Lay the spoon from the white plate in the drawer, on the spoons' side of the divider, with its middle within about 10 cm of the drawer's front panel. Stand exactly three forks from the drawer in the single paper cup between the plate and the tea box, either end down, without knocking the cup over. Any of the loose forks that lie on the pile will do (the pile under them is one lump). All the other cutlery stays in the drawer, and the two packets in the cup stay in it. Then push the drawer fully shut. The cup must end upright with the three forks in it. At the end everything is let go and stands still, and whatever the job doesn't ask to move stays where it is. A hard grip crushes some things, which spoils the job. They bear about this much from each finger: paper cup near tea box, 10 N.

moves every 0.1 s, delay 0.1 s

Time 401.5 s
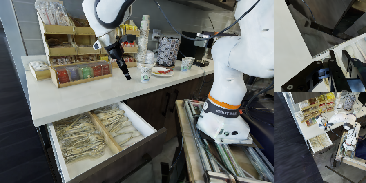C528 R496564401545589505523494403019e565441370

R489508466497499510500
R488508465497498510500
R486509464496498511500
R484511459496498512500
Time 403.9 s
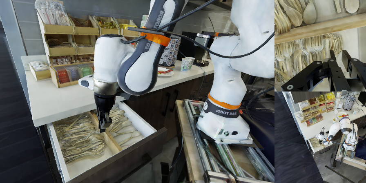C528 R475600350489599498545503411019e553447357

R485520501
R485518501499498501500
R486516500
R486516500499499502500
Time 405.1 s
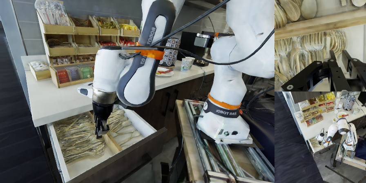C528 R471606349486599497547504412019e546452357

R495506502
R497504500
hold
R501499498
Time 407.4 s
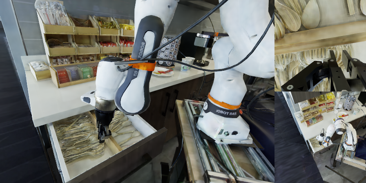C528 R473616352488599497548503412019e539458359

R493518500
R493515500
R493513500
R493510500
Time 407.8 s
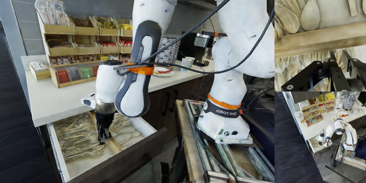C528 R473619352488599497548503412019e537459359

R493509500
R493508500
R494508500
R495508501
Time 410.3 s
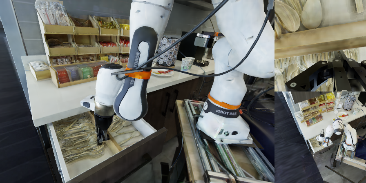C528 R471621352486599496548504412006e536460360

R503477498
R505456497
R507436496
R509421495
R510434494
R511453494
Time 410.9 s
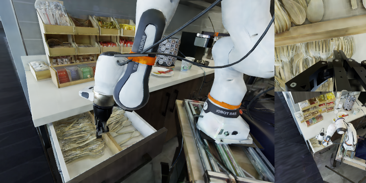C528 R471606352486599496549504413006e544453360

R511474494
R510489496
R509496498
R509498499501502497495
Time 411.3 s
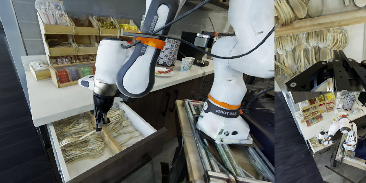C528 R472600351484599496549504413006e551448360

R508497500
R505496500
R503496500
R501497501
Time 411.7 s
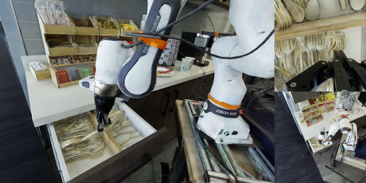C528 R473600350487599497548503412005e552448359

hold
hold
hold
hold
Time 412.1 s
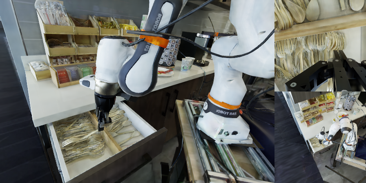C528 R474599351487599497548504412005e554446359

hold
R510483509501502494495
R520464519502504487495
R526445526503507483495
R527431529503508482495
R527428530504508482495
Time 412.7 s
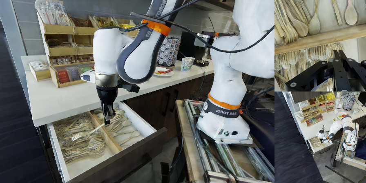C528 R482589358504600501543499410005e562442362

R528431531504508482495
R525437534504508482495
R521442538503508482495
R517447543503507482495
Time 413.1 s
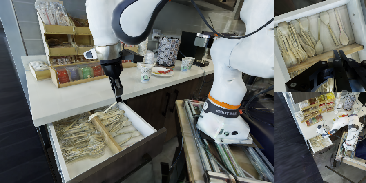C528 R492569369525597504535495406005e574437366

R513449547503507483495
R509452551503506483495
R506454552503506483495
R504456554503505483495
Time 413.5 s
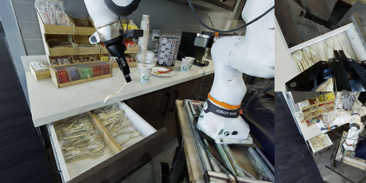C528 R500552384543590505525494403005e577437369

R501458556502505483495
R499461557502504483495
R497463558501504483495
R496464559501504482495
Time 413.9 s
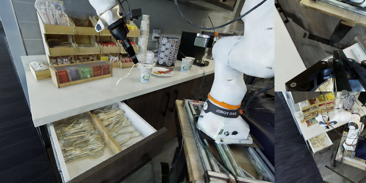C528 R506537402558581505516494401005e573438371

R495464559501504482495
R495465559501504482495
R495467559501503483495
R494474554500503485495
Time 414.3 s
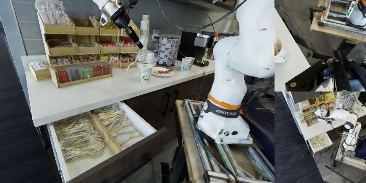C528 R511523420572569503508496400005e564441373

R494481549500502486495
R493486545499502488495
R495490544499501489495
R496493544499501489495
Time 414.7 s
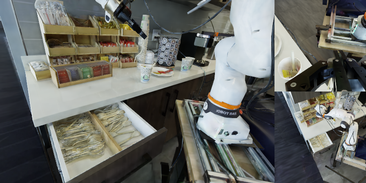C528 R515515434581559501502498400005e556446377

R498495544499501490495
R500500545499501490495
R501504546498500491495
R502507544498500492495
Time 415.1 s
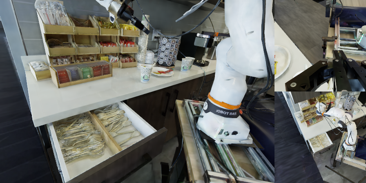C528 R520511447586550499498501400005e550450380

R498509534497499494495
R496509530497499495495
R494509526497498496495
R494509524497498496495
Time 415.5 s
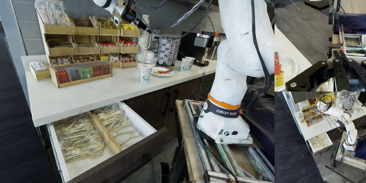C528 R524510456589545497496502400005e546454384

R493510522497498497495
R493511520497498497495
R492511517497498498495
R491511515497498498495
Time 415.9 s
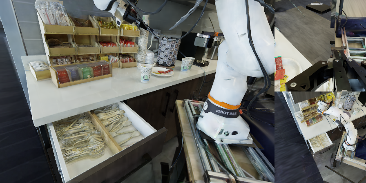C528 R526510461591542496495503400005e544456386

R491511514497498498495
R491511514497498498495
R491512515496498498495
R490512512496497499495
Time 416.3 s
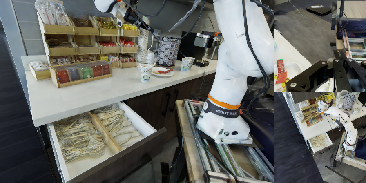C528 R527509463591540495493503400005e543457387

R489512510496497499495e491513511
R487512507496497500495
R487512506496497501495
R486513505496497501495
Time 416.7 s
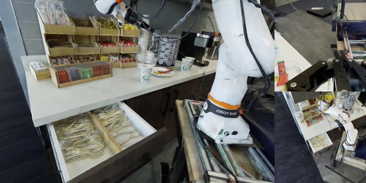C528 R528509464592539495493503400005e543458388

R486513505496497501495
R488513504497497500495
R492510504
R496506503
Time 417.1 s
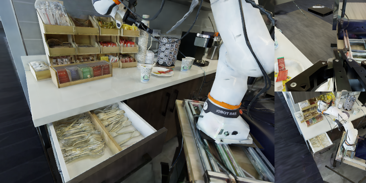C528 R525512465592539496496501400005e542459389

R498502502
hold
R501498500
R501498499
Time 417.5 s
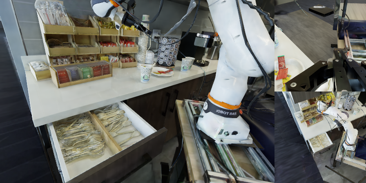C528 R524513466592539497496500400005e540461390

R501499498
R502500498
R502500498
R502500498
R502500498
R502500498
R503515498
R505530497
R506543498
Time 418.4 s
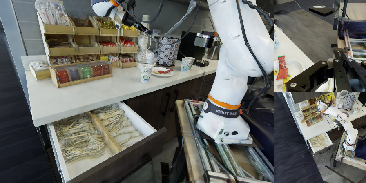C528 R524514466592539497497500400005e540461390

R504551497
R503555498
R501554499
R500542501
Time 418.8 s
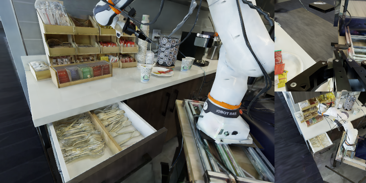C528 R526527465592539497498499400005e540462390

R499538502
R499534502
R498533502502502502495
R499530502
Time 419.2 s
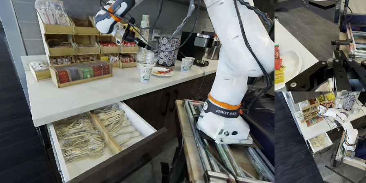C528 R526536465592539497498499400005e538463391

R499527502
R499522503
R498520503
R498519503
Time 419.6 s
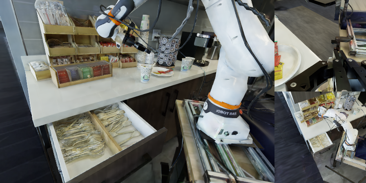C528 R526541465592539497498499400005e537465391

R498519502
R499519502
R499520502
R499517502
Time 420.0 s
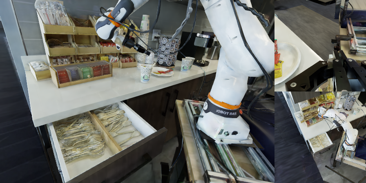C528 R526543465592539497498499400005e537466391

R499514503
R499512503
R499511503
R499510503
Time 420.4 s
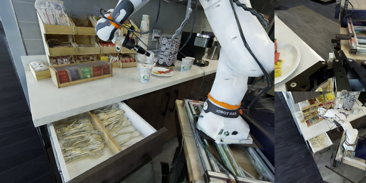C528 R526544465592539497498499400005e536466392

R498510502
R499509502
R499506502
R499503501
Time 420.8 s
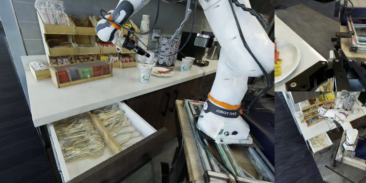C528 R526547465592540497496500400005e536467392

R498500501
R498499501
R498498501
R498498501
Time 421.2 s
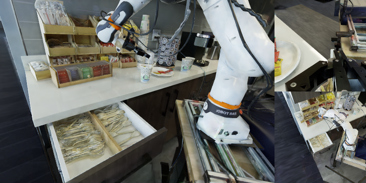C528 R526547465592540497496500400005e536467392

hold
hold
hold
hold
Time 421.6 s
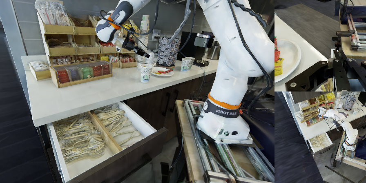C528 R525547466591540497496501400005e536467392

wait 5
R501499499499500499514
R501499499499500499513
R501499499499500499513
hold
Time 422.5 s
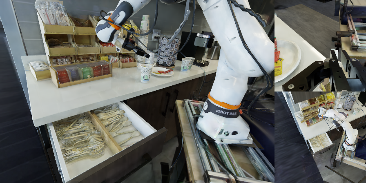C528 R526547466592540497496501400019e536467393

R491481495500500500500
R482463491500500501500
R481469478503502505500
R484482465505503508500
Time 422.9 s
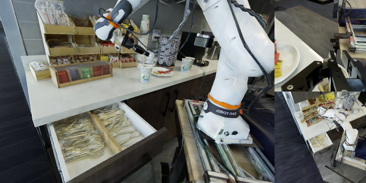C528 R522541464591540495495500400019e536466391

R490496455506504509500
R497505449508505509500
R503510447508505510500
R505514447509505511500
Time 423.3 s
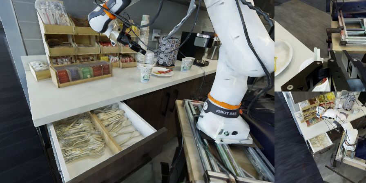C528 R517541452588547493490505401019e538462387

R507512458507503510500
R508513458508503511500
R508515456508504512500
R507517451509505513500
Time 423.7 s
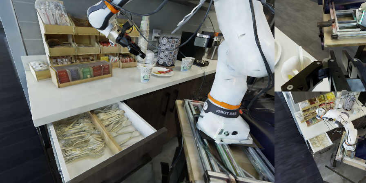C528 R517544440584554492485509402019e544455383

R508513458507504511500
R508513457507503511500
R507515455508504512500
R507517451509505513500
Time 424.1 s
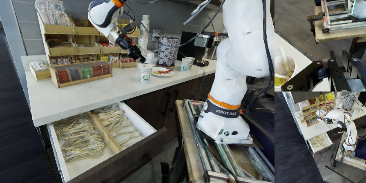C528 R516548428579561492480514403019e550450379

R508514459507504511500
R508513458507504511500
R507515456508505512500
R506517451508506513500
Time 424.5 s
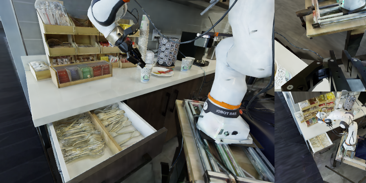C528 R515551417573568493475518405019e557445375

R507514459507504511500
R508514458507504511500
R507515457507505512500
R506516452508506513500
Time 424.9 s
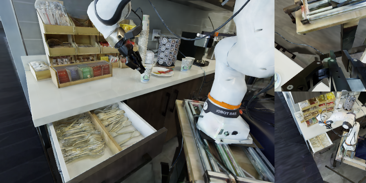C528 R514555405567574495470521407019e564441373

R507513460506505511500
R508513459506505512500
R507514457507506512500
R506516453507506513500
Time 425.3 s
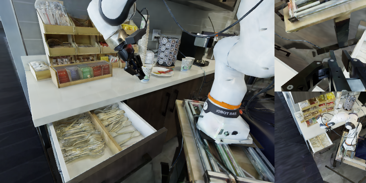C528 R514558394561579497464524410019e570439371

R507513461506505511500
R508513460506505511500
R507514458506506512500
R506516454507506513500
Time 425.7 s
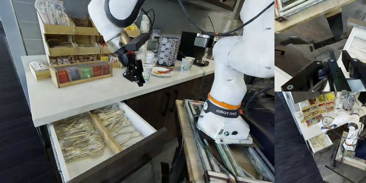C528 R513563381553585499457526414019e576437369

R507513462506505511500
R508513461506505511500
R507514459505506512500
R506515455506507513500
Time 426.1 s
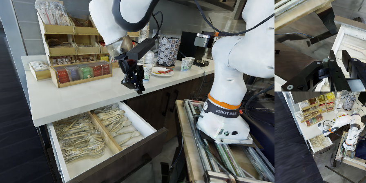C528 R512566370546589502452527417019e579436367

R507512463505505511500
R508513462505505511500
R507514461505506511500
R506516457506506512500
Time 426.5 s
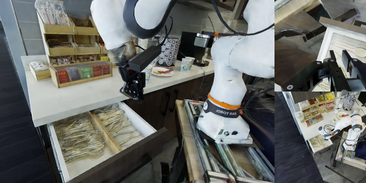C528 R512570359538592506446528420019e582436365

R507513466504505510500
R508515465505505510500
R507517465505506510500
R507521461506506511500
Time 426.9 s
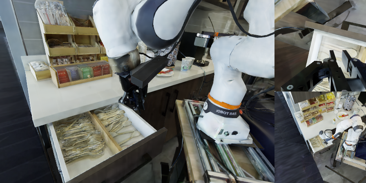C528 R511573347531595510440527424019e582436363

R507518470505504509500
R507522470505504508500
R505525471506504508500
R504530468508504509500
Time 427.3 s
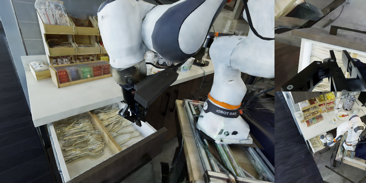C528 R512578336524596512435526429019e581436360

R505526476506503508500
R506529475506503507500
R505531475507503508500
R504534471508503508500
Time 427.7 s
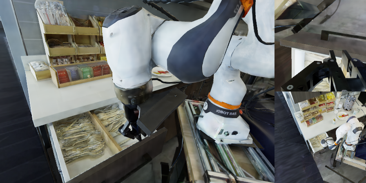C528 R513586326517597519430526434019e574438355

R504529475506502507500
R503532474505502506500
R501536475505503506500
R500540474506503507500
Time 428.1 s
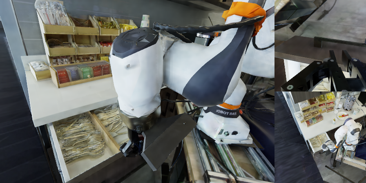C528 R514593320513596524427526437019e568441351

R500547478505503506500
R499552483504502504500
R498552490503501503500
R497540496502501502500
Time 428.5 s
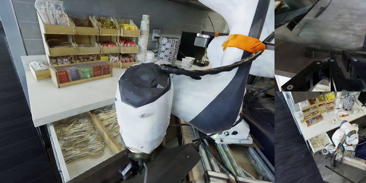C528 R515605313510596528424525440019e558447344

R496535501
R496530503
R496527505500499503500
R498524505500498503500
